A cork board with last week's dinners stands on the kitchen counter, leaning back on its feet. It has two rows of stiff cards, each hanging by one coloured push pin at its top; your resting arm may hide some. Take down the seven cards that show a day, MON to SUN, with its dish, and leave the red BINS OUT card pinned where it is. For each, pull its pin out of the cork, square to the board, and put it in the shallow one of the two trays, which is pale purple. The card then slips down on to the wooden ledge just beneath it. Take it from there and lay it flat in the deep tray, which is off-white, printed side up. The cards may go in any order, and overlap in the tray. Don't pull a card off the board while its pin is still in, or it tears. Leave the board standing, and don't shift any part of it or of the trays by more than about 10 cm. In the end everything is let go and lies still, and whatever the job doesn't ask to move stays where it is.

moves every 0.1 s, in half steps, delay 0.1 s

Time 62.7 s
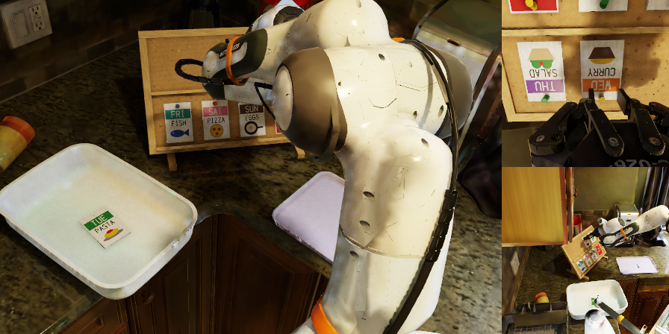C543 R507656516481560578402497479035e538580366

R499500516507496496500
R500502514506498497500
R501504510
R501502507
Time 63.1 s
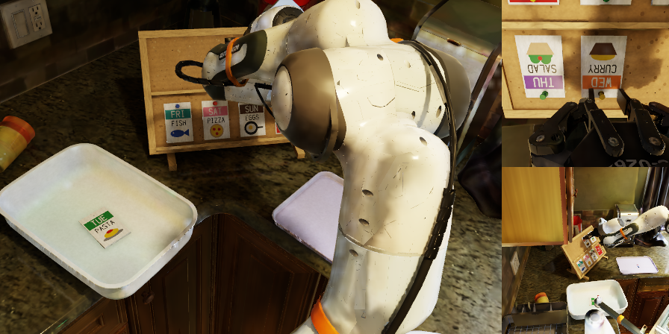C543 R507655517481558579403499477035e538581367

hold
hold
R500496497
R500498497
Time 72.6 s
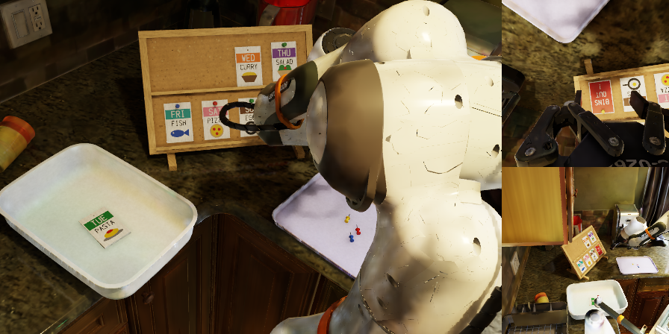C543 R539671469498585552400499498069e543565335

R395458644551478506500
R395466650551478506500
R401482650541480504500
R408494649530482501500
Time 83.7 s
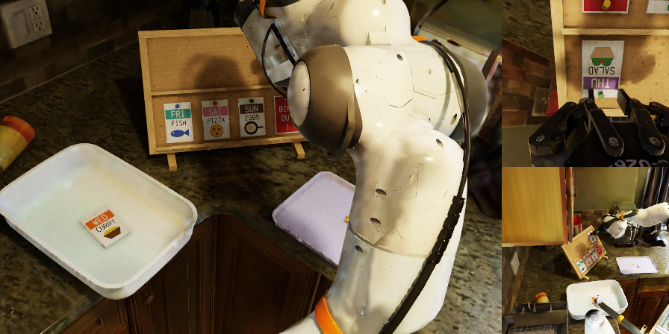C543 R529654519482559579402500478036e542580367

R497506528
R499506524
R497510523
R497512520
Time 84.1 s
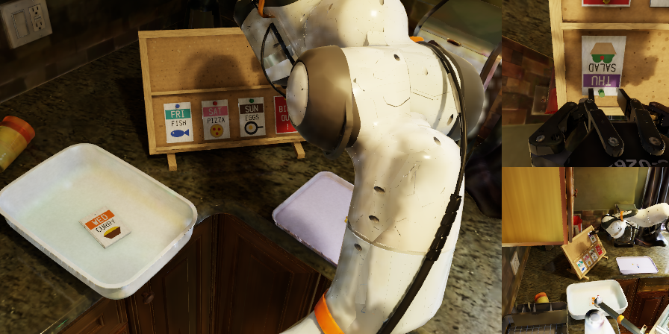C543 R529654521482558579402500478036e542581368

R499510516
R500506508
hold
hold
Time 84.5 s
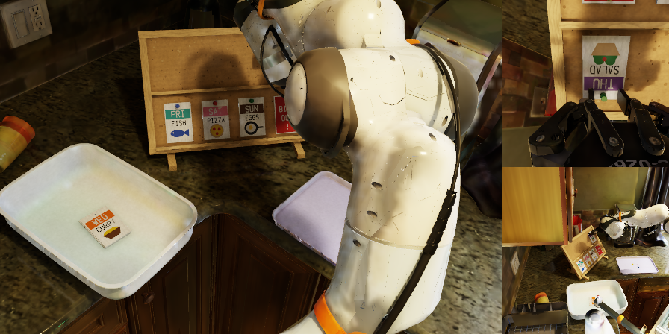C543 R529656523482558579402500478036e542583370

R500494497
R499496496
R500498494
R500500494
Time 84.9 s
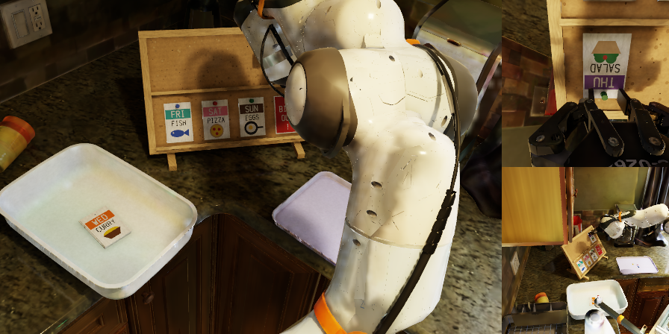C543 R529656524482558580402500478036e542583371

R500500494
R500500494
R500500494
R500500494
R500500494
R500500494
R500500494
R500500494
R500500494
R500500494
R500500494
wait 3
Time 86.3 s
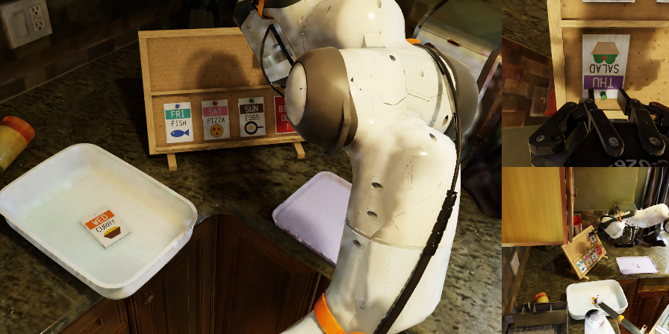C543 R529655523482558579402500478036e542583370

hold
hold
R500500503501500501480
R500500503501500501480
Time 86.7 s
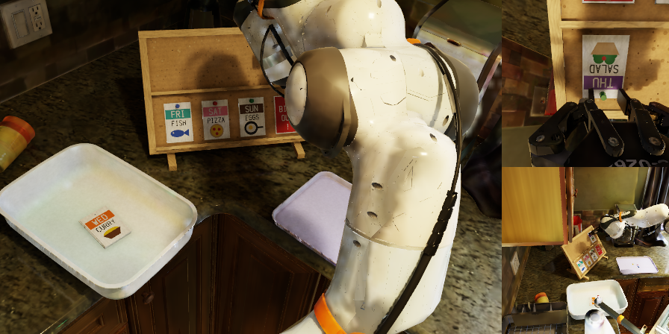C543 R529655523482558579402500478036e542583370

R500500503500500500466
R503502503501500499476
R500502503501500499486
R496502501500498500492
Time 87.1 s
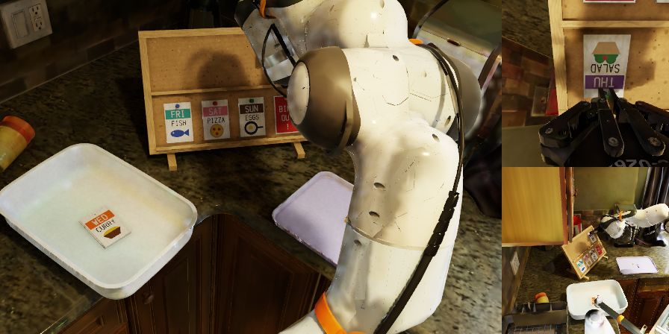C543 R529655523482558580402500478008e542583370

R499500499500496503492
R503498497499494504492
R503496494499494504492
R503496492499496504492
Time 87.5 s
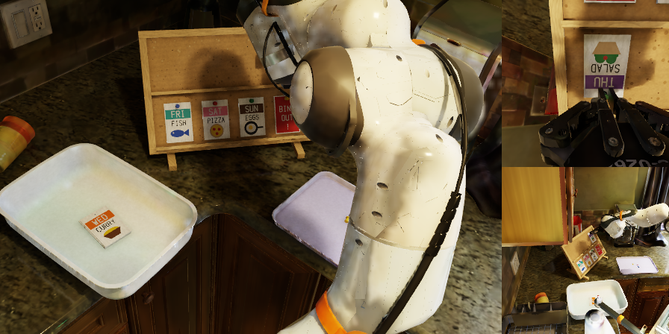C543 R529655523481558580403500477008e543583370

R503496489
R504494487
R504494484
R506492483
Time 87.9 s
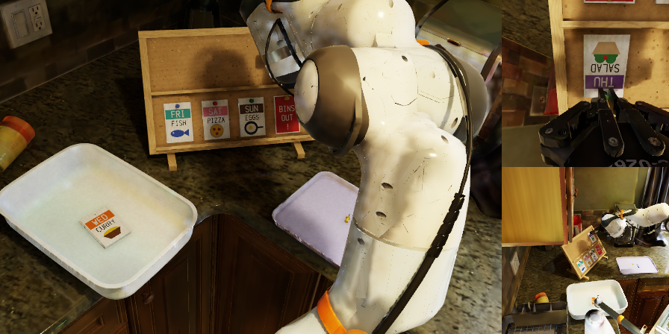C543 R529655522480557580403499476008e544582370

R504492482
R506492480
R506494483
R503496486
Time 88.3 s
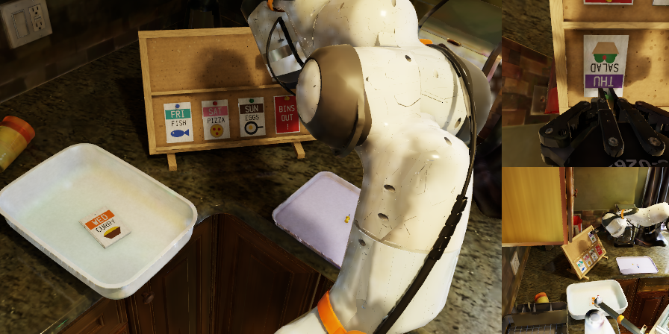C543 R530654521480557580403499476008e545582369

R503496489
R503496492
R501496493
R503496494
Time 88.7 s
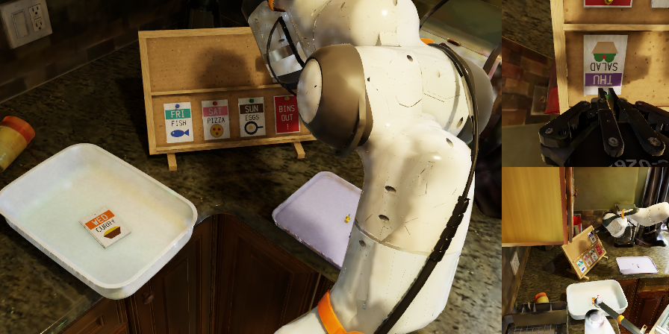C543 R530654520480557579403499476008e545581368

R500496494
R501498496
hold
hold
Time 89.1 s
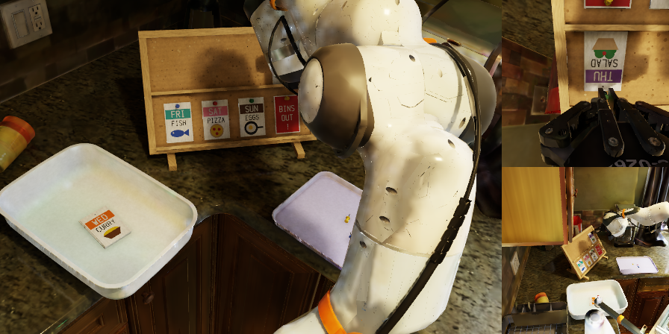C543 R530654520479558579403498476008e545580367

hold
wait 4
R508492475
R517484446
R534490398490500496492
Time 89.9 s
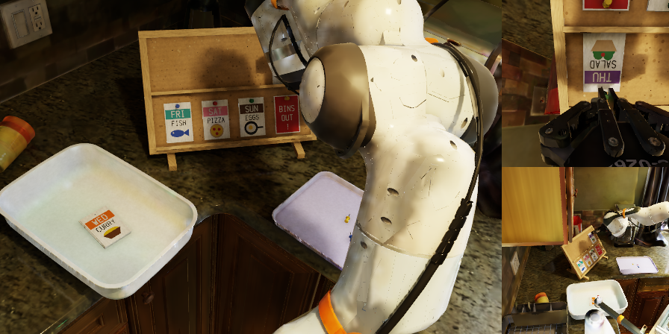C543 R530654518478558579403497475008e545579366

R549500363482498493492
R556522333469494489492
R561538318458492486492
R565556310449498486492
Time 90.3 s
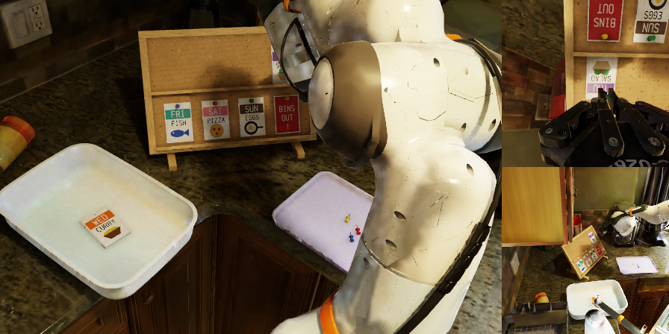C543 R535654505478563575404498473008e546573356

R565566310446504486492
R562574316448516487492
R559578325449524486492
R559582336450536487492
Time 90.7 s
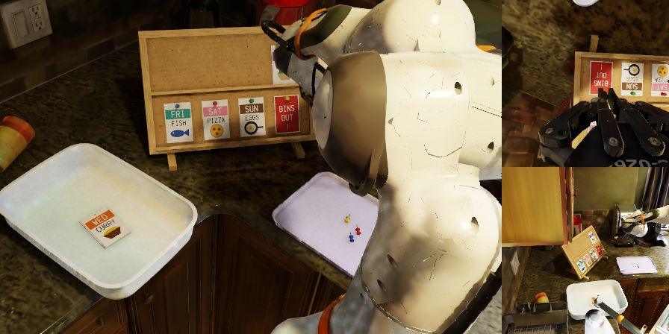C543 R546666476483584552404498472008e545566339

R559584344452544489492
R559584359453552490492
R555584371456556493492
R548586387467550496492
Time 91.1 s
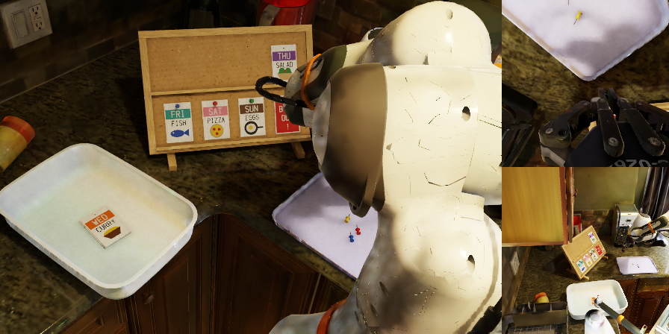C543 R555680452496596529400498492008e544564331

R544590400479542496492
R535588422490530496492
R530584442499520496492
R518570473504512496492
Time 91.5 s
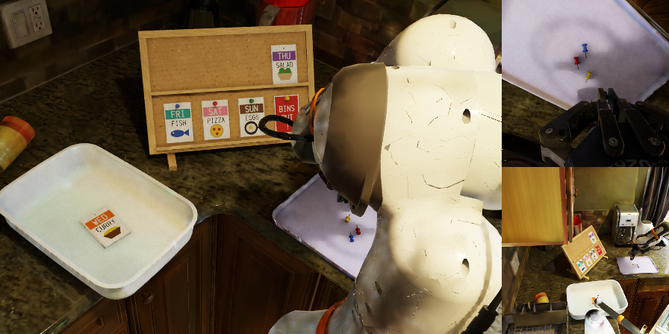C543 R561695434501599515401499512008e544564331

R511560494506508497492
R506538511506506497492
R504520521506504497492
R503506525506504497492
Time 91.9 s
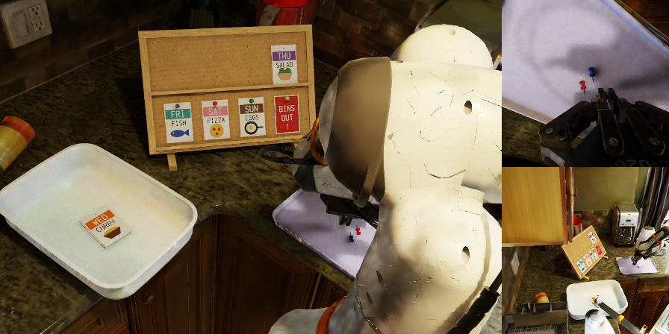C543 R563703429502599515401499514008e545564333

R504500527506504497492
R503498528506504497492
R503498528506504497492
R501500524
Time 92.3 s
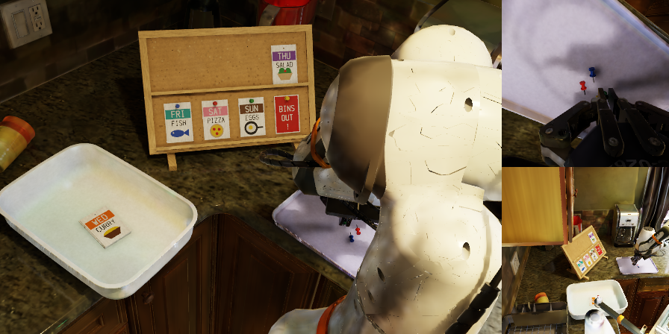C543 R563704429502599516401500515008e546564334

R501502518
R500502514
R500502508
R500500503
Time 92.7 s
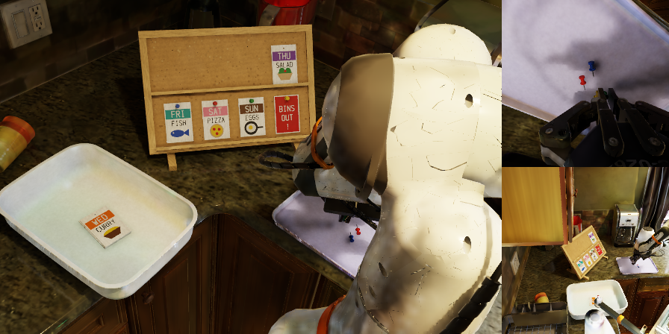C543 R563704432503598517401500516008e546565335

hold
hold
hold
hold
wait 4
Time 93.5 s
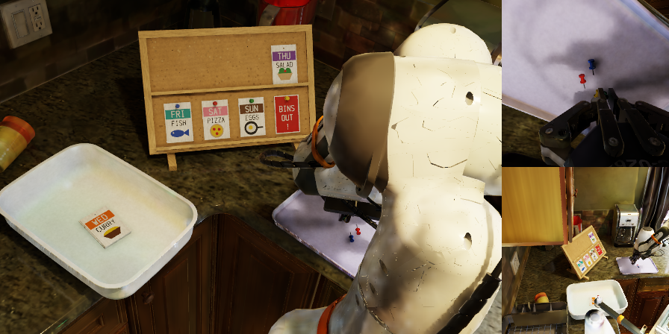C543 R563704432503598517401500517008e547565336

hold
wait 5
R500496497500498500514
R500496497500498500513
R496470507500498500513
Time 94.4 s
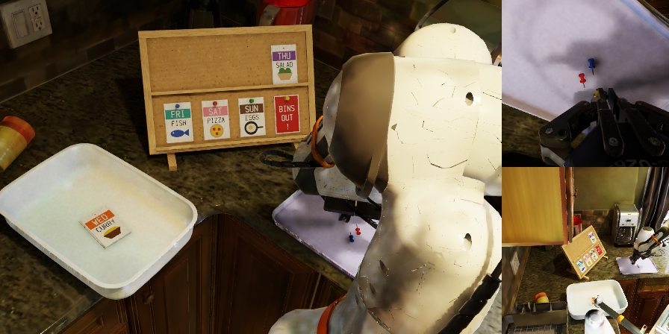C543 R563704432503598517401500517012e547565335

R492446517500496500505
R477414551503494500500
R465392583508494500500
R451386615523498500540
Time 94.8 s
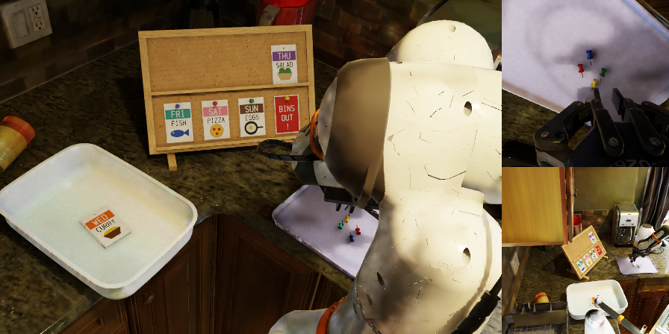C543 R562696436504598519401501515021e545564332

R441392633535502499540
R436408643544502499540
R435420650548500497540
R436432657551494497533
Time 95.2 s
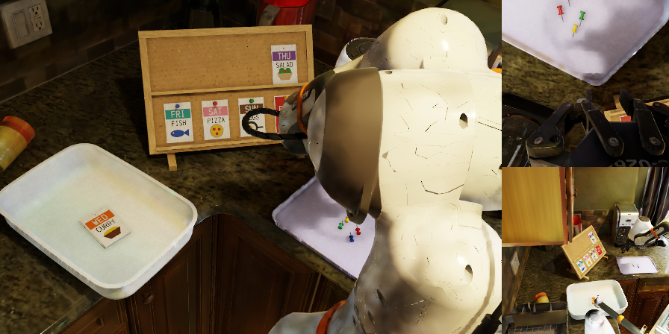C543 R554678454506593537401502513047e543564330

R435440667551488500524
R438452675551478503515
R439458682551470506506
R444470684551462508500
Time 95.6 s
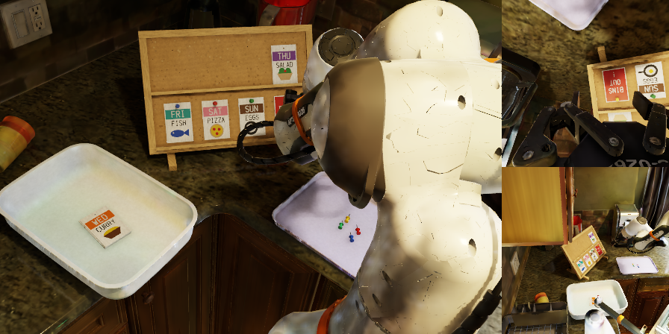C543 R544665475505578562400503505075e545565337

R445480685547456510500
R444500681537462508500
R444510678527468510500
R453522660518478507500
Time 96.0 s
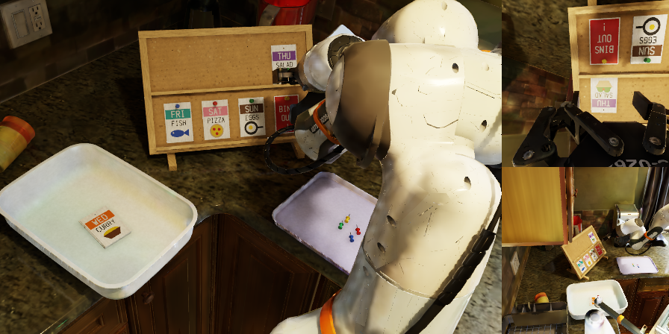C543 R537660494491564576401502487075e550571352

R463528644511484506500
R477530616508490506500
R489534593504494504500
R499526566
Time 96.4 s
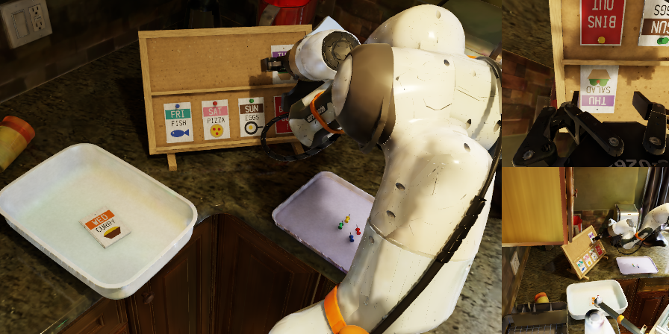C543 R530662512483559579402501478075e555581367

R503518545
R506510531
R507508524
R508508520
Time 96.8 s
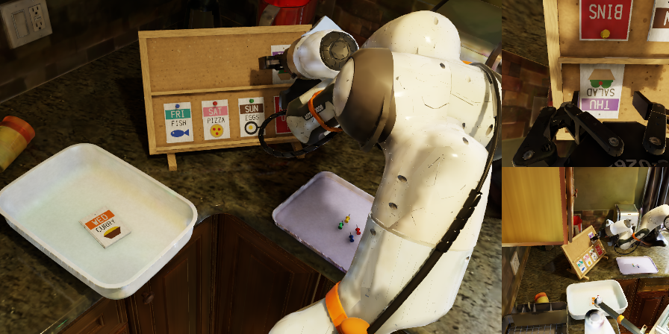C543 R529665518481558579403500477075e557586372

R507510518
R507510516
R504510513
R501506507
